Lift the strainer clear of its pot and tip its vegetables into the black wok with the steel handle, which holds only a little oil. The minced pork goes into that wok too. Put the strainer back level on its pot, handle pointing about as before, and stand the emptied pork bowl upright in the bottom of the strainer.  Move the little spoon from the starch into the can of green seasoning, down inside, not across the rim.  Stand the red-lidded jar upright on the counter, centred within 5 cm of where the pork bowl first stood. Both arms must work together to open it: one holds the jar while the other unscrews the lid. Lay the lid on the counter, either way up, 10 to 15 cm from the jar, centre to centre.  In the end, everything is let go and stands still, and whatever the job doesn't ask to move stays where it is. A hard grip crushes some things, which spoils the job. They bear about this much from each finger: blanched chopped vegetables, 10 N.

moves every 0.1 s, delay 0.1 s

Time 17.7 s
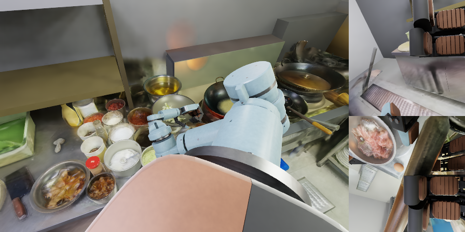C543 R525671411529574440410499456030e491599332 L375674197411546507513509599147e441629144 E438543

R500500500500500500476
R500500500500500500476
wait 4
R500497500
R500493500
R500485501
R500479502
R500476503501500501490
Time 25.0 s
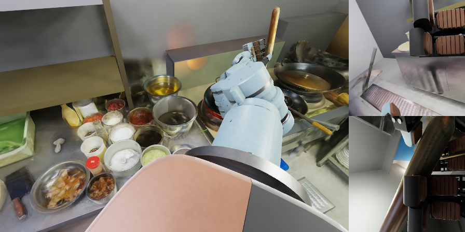C543 R634592473582463456460518410026e546590384 L375674197411546507513509599147e441629144 E438543

R527494472506509515490
R525500467507509516490
R520507465508509517490
R508524462508504518490
R498539458509500518490
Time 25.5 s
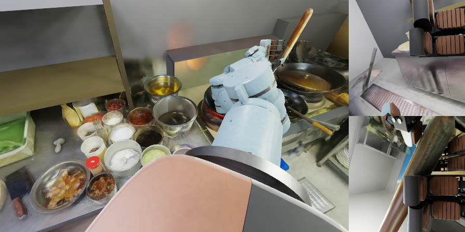C543 R645594457581493441443514419026e544587385 L376674197411546507513509599147e441629144 E438543

R494545457509500517490
R493548457508500517490
R492549457508499517490
R492548457509499518490
R489545460509500518490
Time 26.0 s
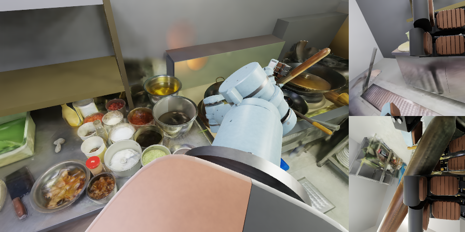C543 R641620433577532445440507420026e538602375 L375674197411546507513509599147e441629144 E438543

R485543463508500518490
R475537470507501515490e488516482
R468530475506503512490e479514480
R457523483504504508490
R449517490503507504490
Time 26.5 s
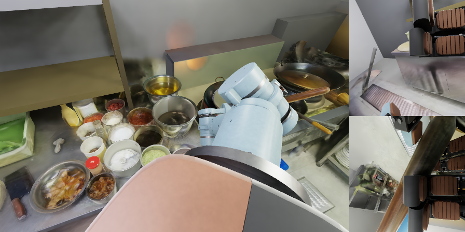C543 R629639416563559449437501423025e530609366 L375674197411546507513509599147e441629144 E438543

R439513497502508504490
R433509501502507504490
R432507503503507504490e446481464
R431508503503507504490e454482459
R431507503502506504490
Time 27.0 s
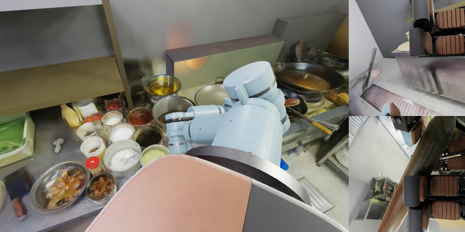C543 R597644414550565443425501434025e501602351 L376674197411546507513509599147e441629144 E438543

R430507504502507505490
R431507503503507504490
R432507503503506503490e486490467
R433506503502506503490
R434505502502507503490
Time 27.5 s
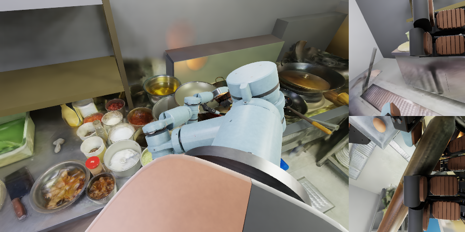C543 R560648415537571440416498447026e487593333 L376674197411546507513509599147e441629144 E438543

R441510501502506503490
R448514500501503502490
R461517497e505510495
R470520496e508515495
R478519496
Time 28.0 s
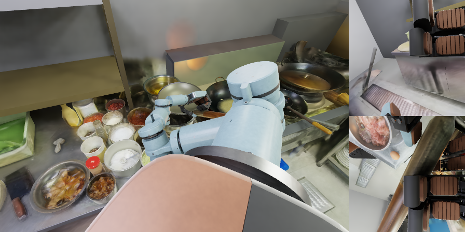C543 R532655414529573439412496453026e486592329 L376674197411546507513509599147e441629144 E438543

R483515497
R490510498
R494506499
R497503500
hold
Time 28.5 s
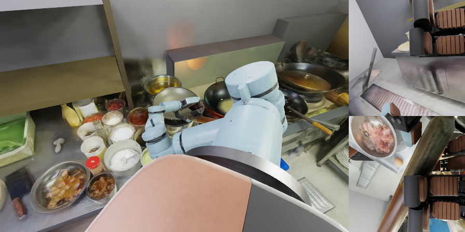C543 R526661412530573438412497453026e487595329 L376674197411546507513509599147e441629144 E438543

hold
hold
R498506499498499501490
R497513497496497501490
R497517496495496501490
R498518496494495501490
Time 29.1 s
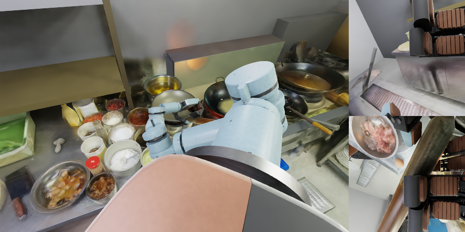C543 R525665411531571436413494451026e488596329 L376674197411546507513509599147e441629144 E438543

R499514498497497501490
R500510500
R500506500
R500503500
R500502500
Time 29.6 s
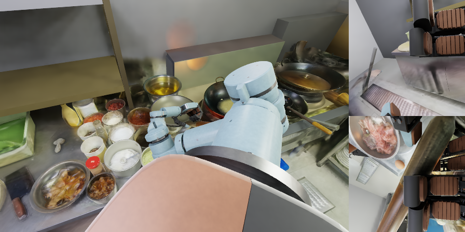C543 R525670411532569435415491448025e489598330 L376674197411546507513509599147e441629144 E438543

Re504504500
Re503504500
hold
hold
hold
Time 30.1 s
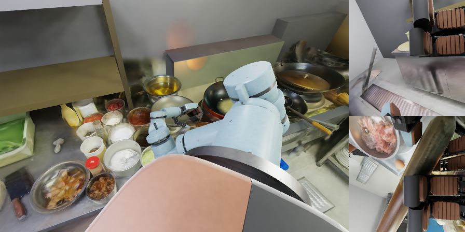C543 R525671410533568435415491448025e490599329 L376674197411546507513509599147e441629144 E438543

hold
R499500499500500500514
R497500499500500500506
R497500499500500500533
R497499498500500500527
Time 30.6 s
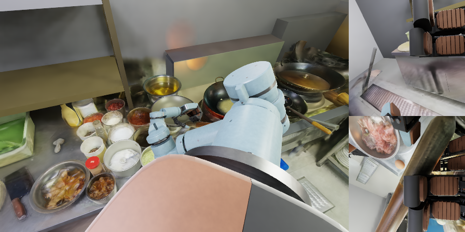C543 R524671410533569435415491448034e490599330 L376674197411546507513509599147e441629144 E438543

R495494503500500500528
R493490508499500500520
R489481517500500500508
R485473524
R481483513509492496500
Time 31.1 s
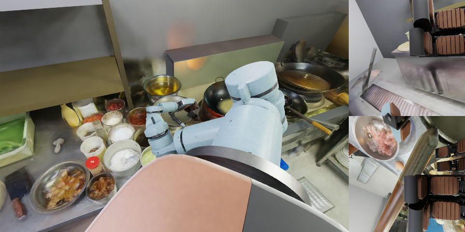C543 R520664415533569435415491448068e490597331 L376674197411546507513509599147e441629144 E438543

R478494501517483493500
R477502489519479489495
R477504485522478488495e538540453
R478507482522476487495e545538463
R481507482522476487500
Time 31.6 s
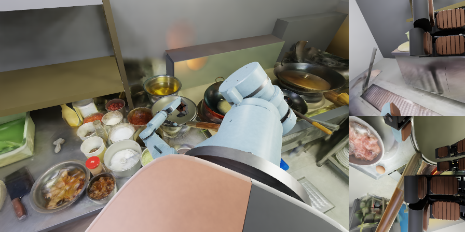C543 R506661415558578479438526426065e501609314 L376674197411546507513509599147e441629144 E438543

R488505476518474492494
R494504471513470497494
R501502465511469498493
R505501462511468498494
R508498465511468498493
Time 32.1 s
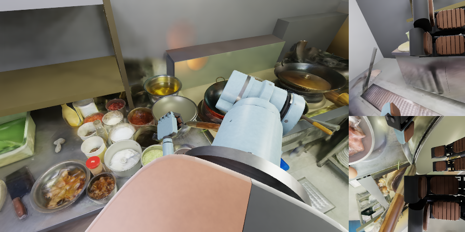C543 R500663400557573538485555418051e531619295 L376674197411546507513509599147e441629144 E438543

R510496468511468498494
R519479475505467496494
R528463482500467493495
R530456485501468493494
R530457489501469494495
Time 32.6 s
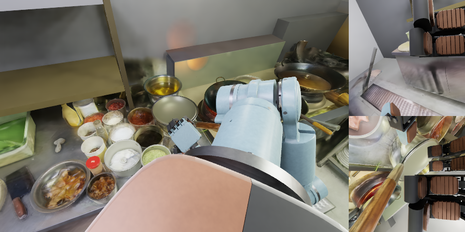C543 R509651386522567571537562431037e574614291 L376674197411546507513509599147e441629144 E438543

R522469493501478495500
R513482496502487496500
R506491498501494499500
R502498500
hold
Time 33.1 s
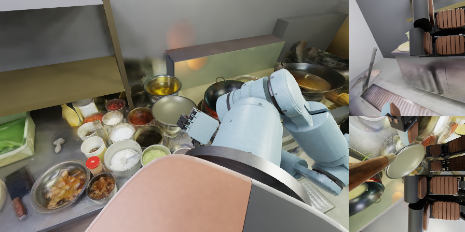C543 R517640383504565576559560446033e598601301 L376674197411546507513509599147e441629144 E438543

hold
R500507499e501506500 L500507500e500507500
R500514500e500513500 L500514500e500514500
R500518500e500517500 L500517500e500517500
R500517500e500517500 L500517500e500518500
R500517500e500517499 L500517500e500518500
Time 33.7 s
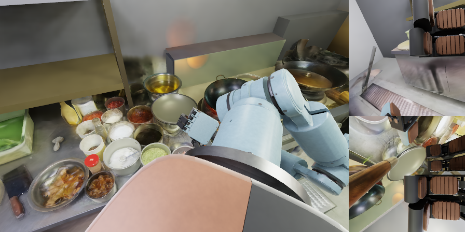C543 R517640382503565576558560446033e598601300 L375675197411546507513509599147e441629144 E438543

R501518500e500517500 L500518500e500517500
R500517500e500517500 L500518500e500517500
R500517500e500517499 L500517500e500518500
R500518500e500517500 L500517500e500518500
R500518499e500517500 L500517500e500517500
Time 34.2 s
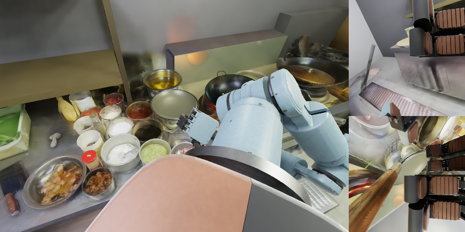C544 R517643382503565576559560446033e598605300 L376678196411546507513509599147e442633143 E438543

R500517499e500517499 L500517500e500517500
R500517500e500517500 L500518500e500518500
R500517500e500517500 L500518500e500518500
R500518500e500517500 L500517500e500518500
R500518500e500517500 L500517500e500517500
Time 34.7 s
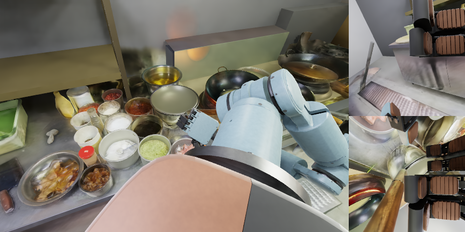C544 R515643381503565576558560446033e596604299 L374678195411546507513509599147e439632142 E438543

R500517500e500517500 L500518500e500517500
R500517500e500517499 L500518500e500518500
R500518500e500517500 L500517500e500518500
R500517500e500517500 L500517500e500517500
R500517500e500517499 L500518500e500517500
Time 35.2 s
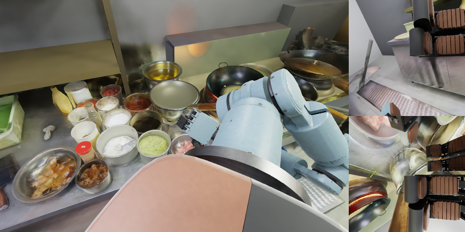C543 R517641382505565576557560445033e597602299 L372676199412546509515509598147e437630145 E438543

R500518500e500517500 L500518500e500518500
R501518500e500517500 L500517500e500518500
R501517500e500517499 L500517500e500518500
R500517500e500517500 L501518500e500518500
R500512500e500511500 L500512500e500511500
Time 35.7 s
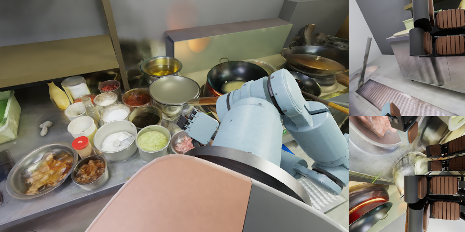C544 R516645381504565576558560445033e596605298 L373680196411546508514509599147e438634142 E438543

R500506500e500505500 L500505500e500505500
R500503500e500503500 L500502500e500503500
R500502500e501503499 L500503500e500504500
R500502500e501504499 L500503500e500505500
R500503500e502504499 L500503500e500506499
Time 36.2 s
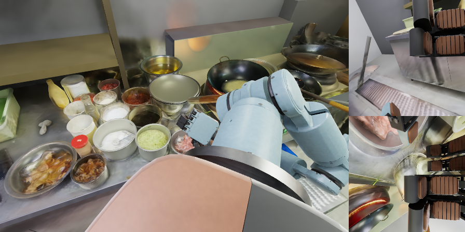C543 R518639384503565576558560446033e599600301 L377675197411546507513510599147e442628144 E438543

R500504499e501504500 L500504500e500505499
R500503500e500503499 L500503500e500504500
R500503500e501503499 L500503500e500505500
R500502500e502504499 L500503500e500506500
R500503500e501503500 L500503500e500504500
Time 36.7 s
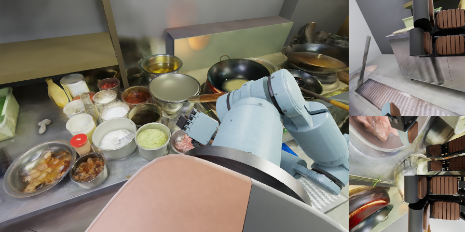C543 R513642383504565576558560445033e593603300 L370677198412546508514509599147e435631144 E438543

R500503500e500503500 L501502500e500503500
R500503500e501503499 L500503500e500504500
R501503500e501503499 L500503500e500505500
R500502500e502504499 L500503500e500506499
R500503500e501504500 L500504500e500505499
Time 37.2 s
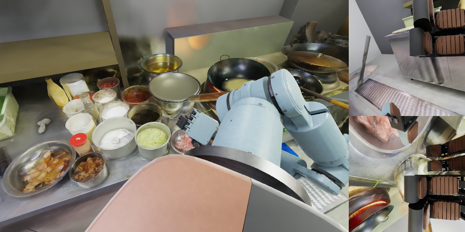C543 R513642383504565576558560445033e593603300 L370677198412546508514510599147e435631144 E438543

Re500502500 Le500503500
Re501502499 Le500503500
Re501501499 Le500503500
Re501501500 Le500503500
Re501501500 Le500503500
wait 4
R503503491497498499500
R506506482495496498500
R511510470492493496500
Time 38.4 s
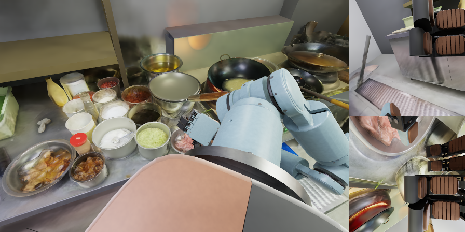C543 R517643379502567574560558445033e599601299 L375677195411546507513509599147e441631142 E438543

R514513461488491496500
R516514459487491495500
R516514458488492495500
R511516470491493496500
R507518481493495497500
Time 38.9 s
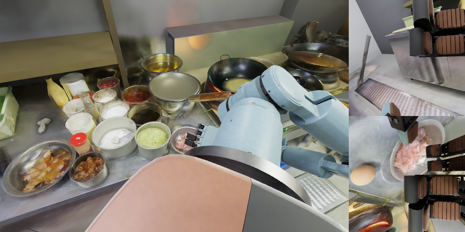C543 R524650358497582558573541445033e606589297 L375677195412546507513510599147e441631142 E438543

R501520494497498499500
R497521505
R496520508
R496520507
R496514505
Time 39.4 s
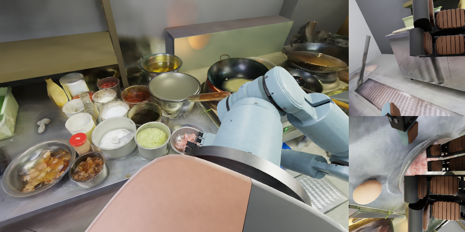C543 R525660357497584554575538446033e605593300 L375677195411546507513510599147e441631142 E438543

R498508503
R499504501500500500466
R499501500500500500466
hold
hold
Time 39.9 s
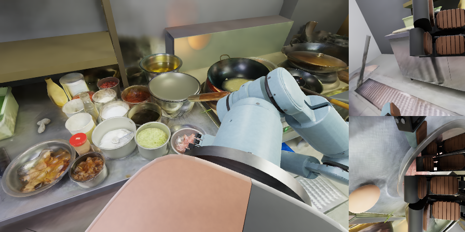C543 R524663358497584554575538446004e603597302 L375677195411546507513510599147e441631142 E438543

hold
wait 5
R501497500
R501493501
R501484503501500500500
R500477503
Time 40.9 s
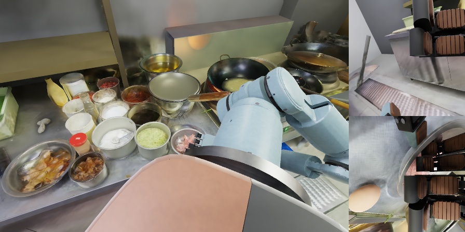C543 R524661358497584554575537446004e604595302 L375677195411546507513510599147e441631142 E438543

R501476503502499501500
R501475503
R501482502
R501490501501500500500
R500496501
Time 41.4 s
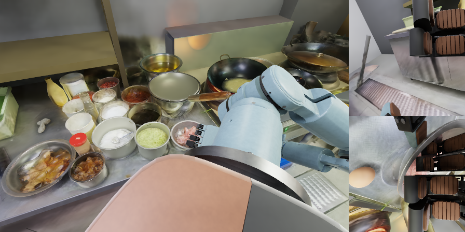C543 R524650360496583555575539447004e608588301 L375677195411546507513510599147e441631142 E438543

hold
hold
hold
R504498505501502500500
R508497509502504501500
R517495519503508502500
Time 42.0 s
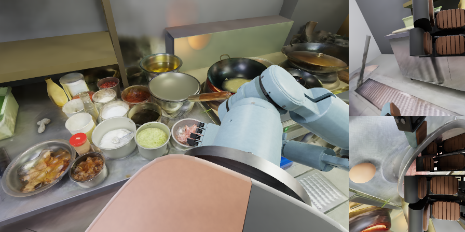C543 R525648361496582557574541446004e608587301 L375677195411546507513510599147e441631142 E438543

R524492529504512502500
R530490535506514503500
R534488539507515504500
R534488540506516504500
R534489540506517503500
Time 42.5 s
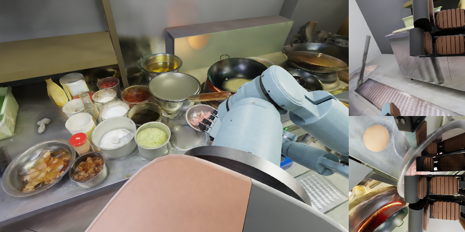C543 R540643380507576565557550435004e606589298 L375677195411546507513510599147e441631142 E438543

R533487541506516503500
R532485542506514503500
R529482545503510501500
R526479547500507501500
R525477548501507500500
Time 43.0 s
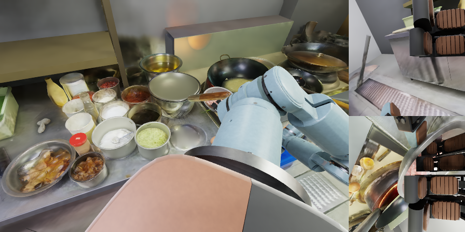C543 R557634404521571567536558427004e604594301 L375677195411546507513510599147e441631142 E438543

R525477549501507499500
R519481551500507504500
R513486553499507509500
R506491556498508515500
R501495559498509519500
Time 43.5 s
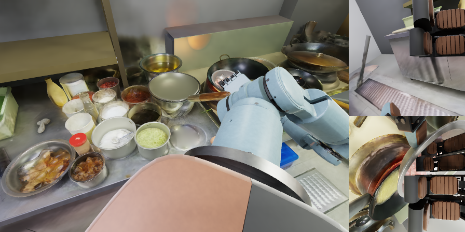C543 R568625432523575562519559422004e605596317 L375677195411546507513510599147e441631142 E438543

R499495559499509520500
R500494558498509520500
R500492540498506524500
R499489522500503528500
R500490510500502529500
